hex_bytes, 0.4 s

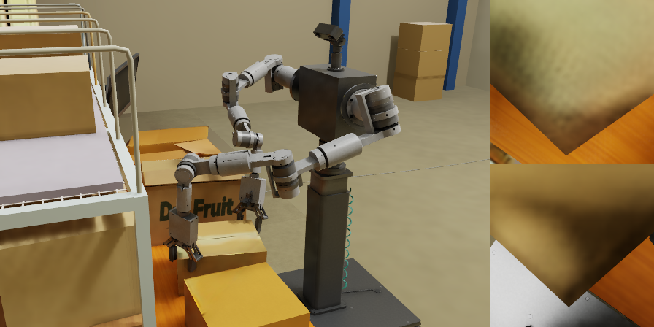R 12 871 1645, -11 96 -27, -82 7 57, 70. L -211 870 1399, -8 99 13, 82 14 -55, 70. Camera 992, 0 34 94, 100 0 0

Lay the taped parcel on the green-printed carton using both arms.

7FB7F280B8007EA80843B7F380B7FD7FC7EF7FD448
